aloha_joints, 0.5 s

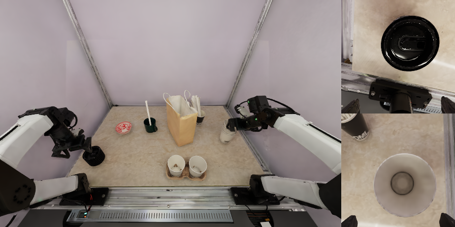R joints 3 64 56 -48 -2 -1, 290 -381 190, 55 6 -83, 7 -100 -2, 94. L joints 18 63 58 -85 0 0, 144 445 159, -1 0 -100, 30 -95 -1, 94. Camera -155 -4 663, 77 0 -64, 0 -100 0
[0.308, 1.103, 1.016, -1.483, -0.002, -0.004, 0.99, 0.045, 1.110, 0.979, -0.844, -0.035, -0.011, 1.00]

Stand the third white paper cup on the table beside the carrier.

[0.308, 1.103, 1.016, -1.483, -0.002, -0.004, 1.00, 0.040, 1.126, 0.977, -0.809, -0.005, -0.003, 1.00]
